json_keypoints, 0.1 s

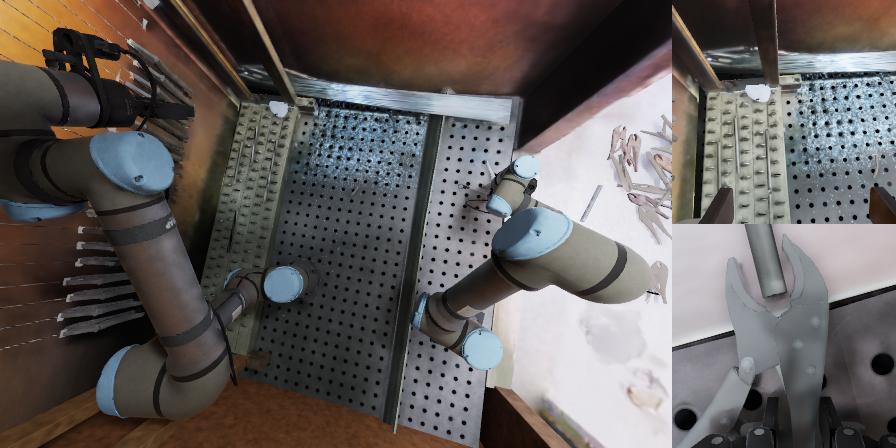R 568 -362 47, 0 -14 -99, -99 17 -2, 30. L 370 546 718, 48 0 -88, 2 -100 1, 87. Camera 186 61 1165, 7 17 -98, 27 -95 -14
{"right": {"points": [568.3, -344.9, 166.1, 592.5, -365.8, 47.8, 543.6, -357.4, 46.7]}, "left": {"points": [312.0, 545.1, 822.9, 370.5, 491.9, 717.8, 368.5, 599.2, 717.2]}}

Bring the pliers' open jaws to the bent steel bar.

{"right": {"points": [568.0, -345.2, 165.9, 592.3, -366.0, 47.6, 543.1, -357.6, 46.5]}}
